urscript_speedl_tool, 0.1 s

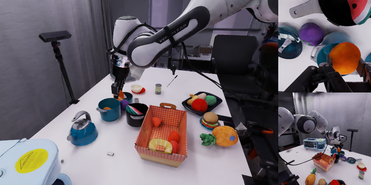R -102 373 613, -18 98 12, -27 7 -96, 43. Camera 525, 0 51 86, 100 0 0

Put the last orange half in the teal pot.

speedl(in_tool([-0.020, -0.001, 0.083, -0.02, -0.03, -0.03]), a=5)
rq_move(245)
